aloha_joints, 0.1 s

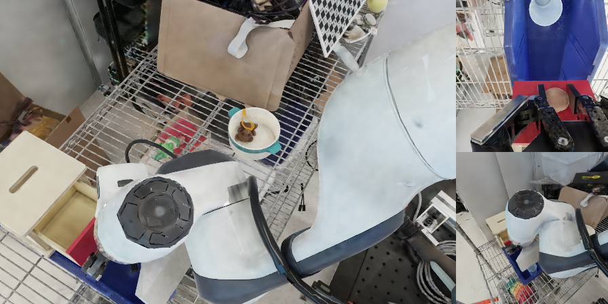R joints 20 37 5 -101 -39 159 55, 694 306 185, 46 1 -89, -4 100 -1, 33. Camera 393 402 847, 29 -45 -84, -84 -54 0
[0.344, 0.652, 0.084, -1.762, -0.688, 2.780, 0.958, 0.37]

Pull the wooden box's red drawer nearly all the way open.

[0.353, 0.614, 0.067, -1.827, -0.719, 2.820, 0.995, 0.00]
